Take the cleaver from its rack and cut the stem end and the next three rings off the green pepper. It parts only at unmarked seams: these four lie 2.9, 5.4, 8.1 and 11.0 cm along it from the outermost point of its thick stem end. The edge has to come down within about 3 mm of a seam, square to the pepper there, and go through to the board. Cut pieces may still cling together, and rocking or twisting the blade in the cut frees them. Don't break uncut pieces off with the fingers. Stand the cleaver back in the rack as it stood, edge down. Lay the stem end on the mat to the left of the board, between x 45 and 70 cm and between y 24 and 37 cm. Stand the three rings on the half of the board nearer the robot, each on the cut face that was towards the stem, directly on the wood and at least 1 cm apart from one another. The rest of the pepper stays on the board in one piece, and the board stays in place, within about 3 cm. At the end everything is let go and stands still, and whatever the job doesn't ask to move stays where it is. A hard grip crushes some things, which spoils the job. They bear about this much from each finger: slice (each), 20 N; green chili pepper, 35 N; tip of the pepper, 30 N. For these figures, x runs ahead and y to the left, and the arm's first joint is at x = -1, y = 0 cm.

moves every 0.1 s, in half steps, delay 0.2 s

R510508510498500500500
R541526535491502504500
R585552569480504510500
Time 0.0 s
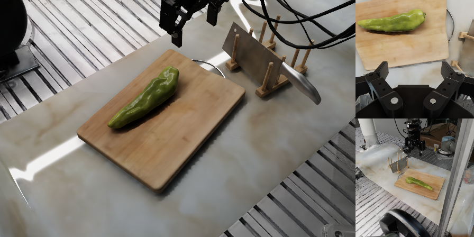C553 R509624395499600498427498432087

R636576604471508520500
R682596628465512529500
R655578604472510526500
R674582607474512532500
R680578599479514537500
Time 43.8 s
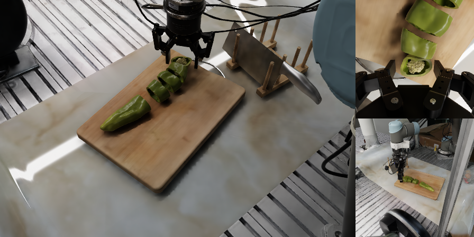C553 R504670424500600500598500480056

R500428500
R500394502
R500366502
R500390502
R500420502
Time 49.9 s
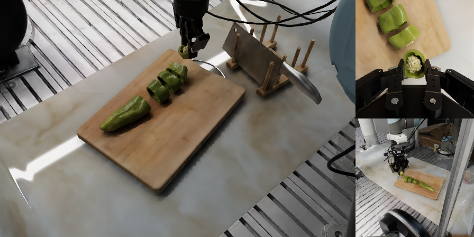C553 R508656424500600500542500409034

R498482500
R498488500
R500494500
hold
hold
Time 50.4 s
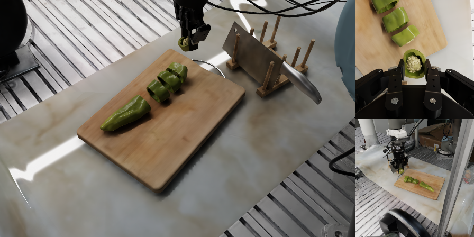C553 R508652424500600500543500410034

R500504500
R500506500
R500506500
R502506500
R502504500
hold
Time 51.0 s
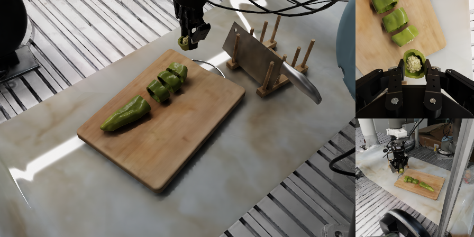C553 R508652424500600501543501410034

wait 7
R476500494500498500500
R417506473500492500500
R335514436500484500500
R245524385500476500500
R275522393500478500500
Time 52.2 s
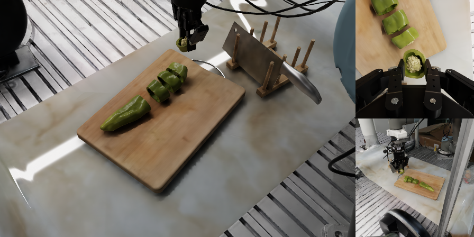C553 R503653422500600500544500410034

R232530346500474500500
R299524376500480500500
R265530332500476500500
R323524367500482500500
R299528327500478500500
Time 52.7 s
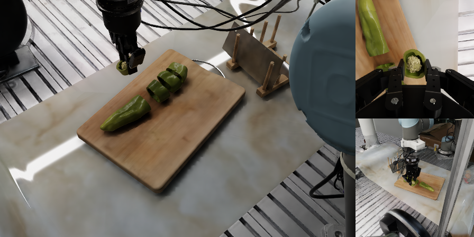C553 R465657402500600500555500417034

R352522366500484500500
R346524347500482500500
R372522364500484500500
R407516398500488500500
R440512430500492500500
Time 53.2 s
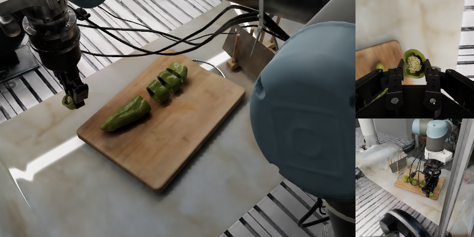C553 R442661382500600500562500422034

R466506460
R482502479
R490500490
R495500495
R497500496
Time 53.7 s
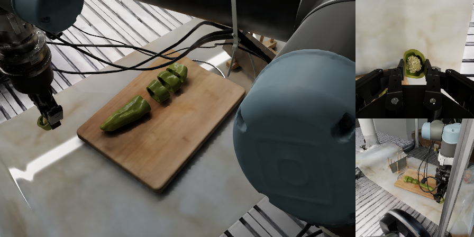C553 R435662374500600500565500424034

hold
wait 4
R500512502
R500524502
R502536500
R502544500
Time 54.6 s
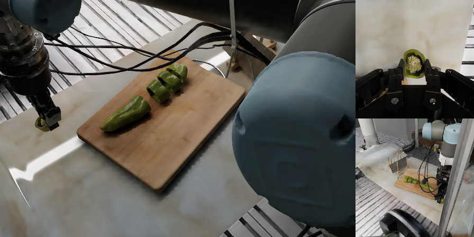C553 R435662373500600500565500424034

R502550500
R502552500
R502552500
R502552500
R502540502
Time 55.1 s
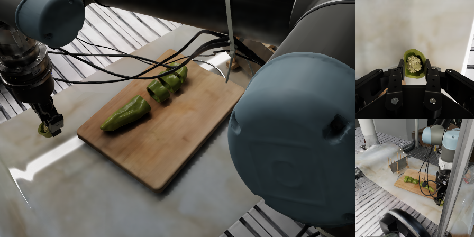C553 R435669373500600500565500424034

R502530502
R500520502
R500512502
R500508502
R502504500500500500518
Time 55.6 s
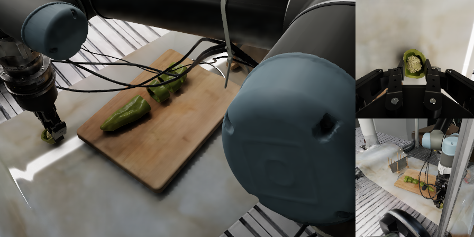C553 R435674373500600500565500424034

R502502500500500500518
R502454500500500500538
R502406502500500500538
R500358502500500500528
R498322502500500502520
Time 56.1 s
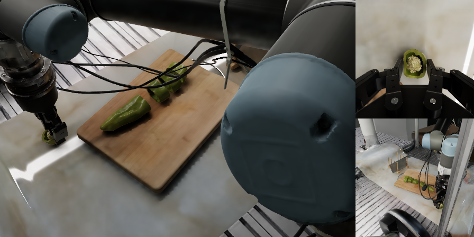C553 R435673373501600500565500424052

R500354500500500502510
R500394500
R500434500
R500464500
R500478500
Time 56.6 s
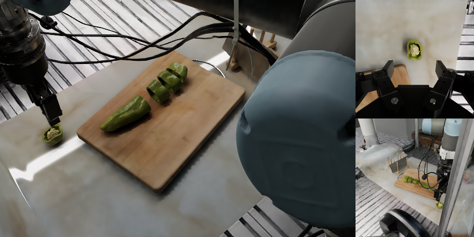C553 R435653373500600500565500424072

R500486500
R500490500
R498494500
hold
hold
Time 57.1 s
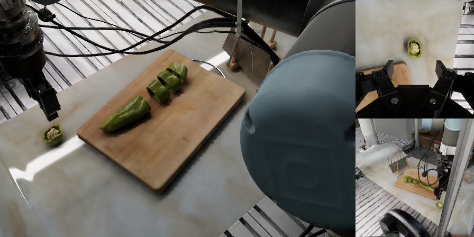C553 R435650373500600500565500424072

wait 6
R502504500
R502504500
R502504500
hold
hold
hold
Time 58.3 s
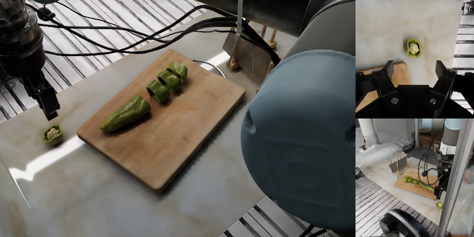C553 R435651373500600500565500424072

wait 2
R510504508504500497500
R536516536511496492500
R575534573524490485500
R622548615538486474500
R672554652550480466500
R715550674559478456500
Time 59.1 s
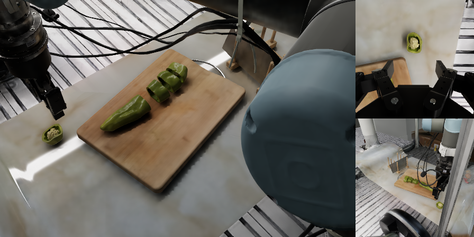C553 R440654379504600506567502425072

R678534639548482464500
R698520639551480457500
R713504630552482453500
R730490624553482447500
R683486595541486457500
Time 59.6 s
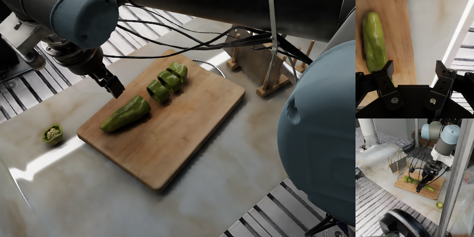C553 R468661401522592533575506434072

R677476580539488458500
R654470560532490463500
R625472545527492470500
R589476529518496478500
R554482516512498488500
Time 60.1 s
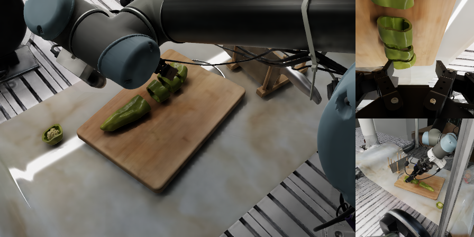C553 R496659414538576553580501441072

R528488509507500493500
R513492506
R507494503
R502494502
R502496502
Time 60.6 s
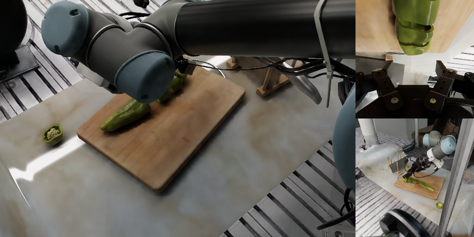C553 R503657416542571557581499441072

hold
hold
hold
hold
hold
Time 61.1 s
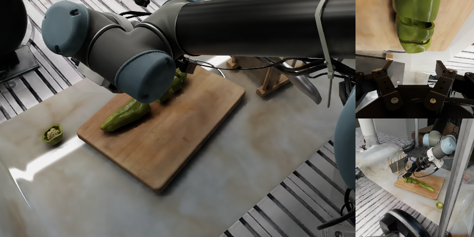C553 R503657417542571557581500441072

hold
R498512498
R500524500
R500536500
R500546500
R500552500
R500554500
R502554500
R502552500
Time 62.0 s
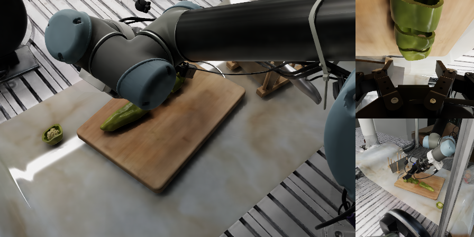C553 R503662417542571557581500441072

R502542500
R502532500
R500522500500498500482
R500514500500498500482
R500508500500498500482
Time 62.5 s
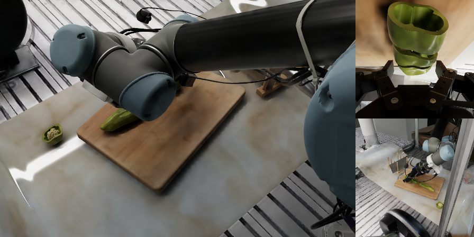C553 R503668417542571557581500441072

R500506500
R500468500498500500492
R500430500
R504424487485500509500
R503424475473502519500
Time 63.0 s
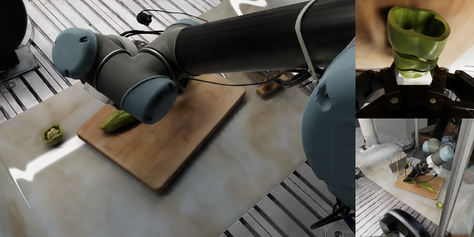C553 R503667417541571557581500442053

R507440462461502530500
R509450453452502536500
R508456447448502539500
R508458446447500541500
R508460446447500541500
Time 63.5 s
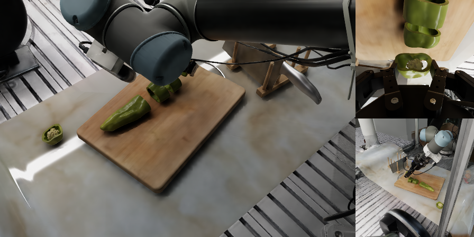C553 R504658411531586541581499441053

R507460444445500541500
R507460444445502543500
R507460444445502543500
R507458444445502543500
R508458446445502543500
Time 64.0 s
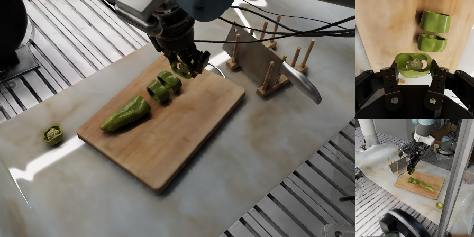C553 R506654404513598516581499441053

R506466458459502532500
R503474473472502522500
R501482485484500513500
R500488492493500505500
R499490496
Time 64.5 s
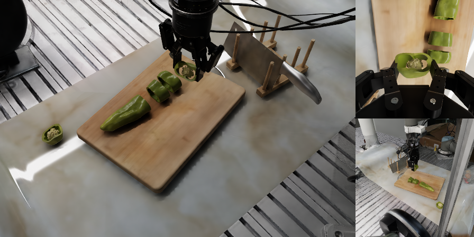C553 R507650397496600494580500440053

R500492498
R500494500
R500496500
hold
hold
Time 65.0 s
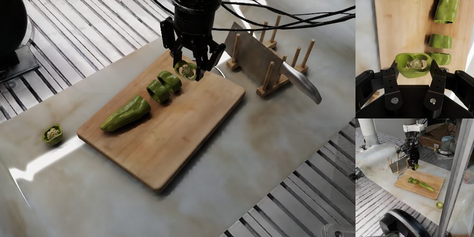C553 R507649397495600493580500440053

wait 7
R502510491491500508500
R503518483482500514500
R504524477475500519500
R507530472470502522500
R508534468468502523500
R508534470468502523500
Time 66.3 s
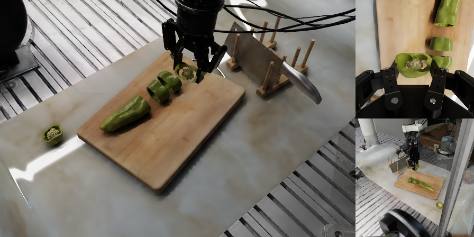C553 R507650395489598486580500440053

R508534468466502523500
R506534468466500525500
R506532468468500525500
R506532468466500525500
R506534468466502525500
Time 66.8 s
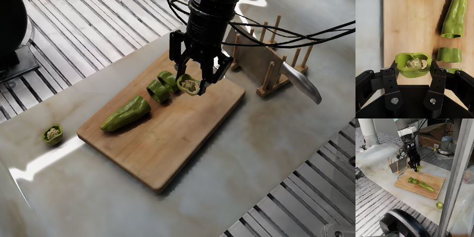C553 R508655390478593470580500440053

R506532470466502525500
R506532468466502525500
R508534468466502525500
R506532470468502525500
R505536475471500520500
